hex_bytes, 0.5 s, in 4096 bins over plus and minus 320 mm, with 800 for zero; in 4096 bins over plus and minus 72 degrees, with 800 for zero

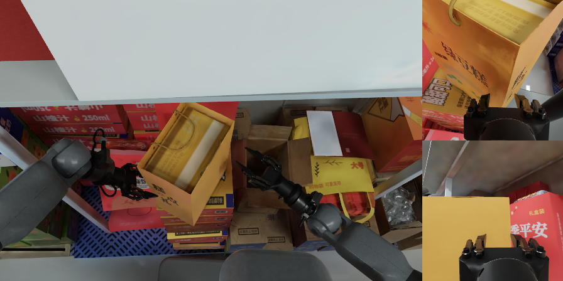R 114 967 414, -80 -27 53, 56 0 83, 52. L -147 1027 338, 64 77 4, 17 -9 -98, 54. Camera 1077, 2 90 43, 100 -2 0

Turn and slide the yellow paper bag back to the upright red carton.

8008008008008008006AB78B82F7BA8008008006A6
